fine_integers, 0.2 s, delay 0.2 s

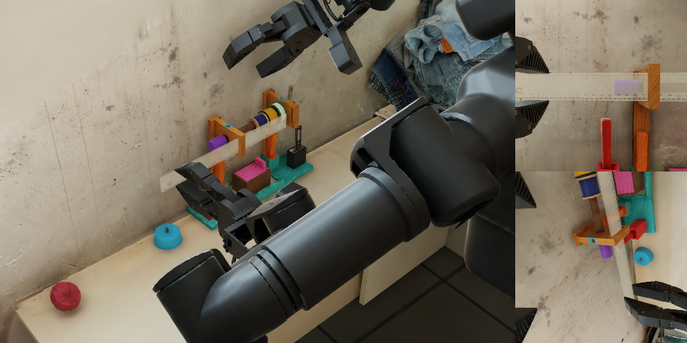R 523 107 306, 52 53 -67, -17 83 53, 108. L 466 275 178, 100 6 2, 2 1 -100, 33. Camera -318 775 904, 60 -51 -61, -65 -76 0
52284,10718,30565,-7,24393,7752,10780,46579,27518,17767,-12168,11549,-11713,3291

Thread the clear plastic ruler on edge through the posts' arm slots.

52288,10702,30579,-6,24390,7744,10778,46580,27367,17764,-12179,11543,-11726,2248
